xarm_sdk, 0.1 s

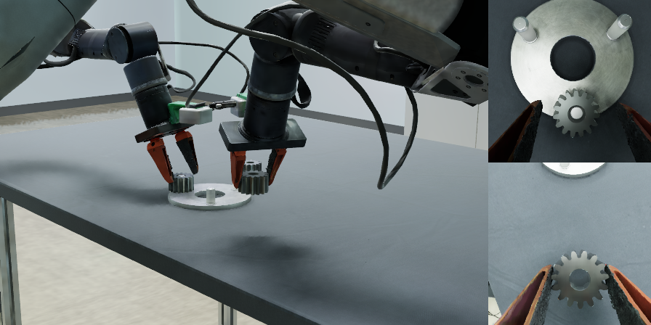R 219 -142 84, 16 38 -91, 91 -41 -1, 42. L 273 99 40, 11 -40 -91, -95 -32 2, 65. Camera -485 -890 353, 66 72 -23, 74 -67 0
right.set_servo_cartesian([218.5, -141.6, 84.3, -179.6, -24.4, 65.8])
right.set_gripper_position(392)
left.set_servo_cartesian([273.0, 98.7, 40.2, 178.6, -24.7, -70.6])
left.set_gripper_position(605)

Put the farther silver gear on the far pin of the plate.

right.set_servo_cartesian([224.8, -116.2, 84.4, -179.7, -24.9, 66.2])
right.set_gripper_position(0)
left.set_servo_cartesian([300.6, 99.8, 68.5, 179.7, -24.7, -73.7])
left.set_gripper_position(612)
